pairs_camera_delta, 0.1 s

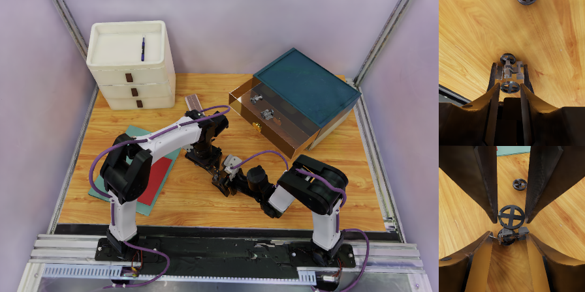R -4 113 1013, -82 -30 49, 52 -75 41, 45. L -22 81 985, 1 51 86, 53 -73 42, 24. Camera 957, -1 -51 -86

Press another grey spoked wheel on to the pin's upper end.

R: position x=+0 y=+0 z=+0 rotation rx=-0.1 ry=+0.1 rz=+0.0 grip=-6 | L: position x=+1 y=+4 z=-7 rotation rx=+0.4 ry=-0.1 rz=-0.7 grip=-7
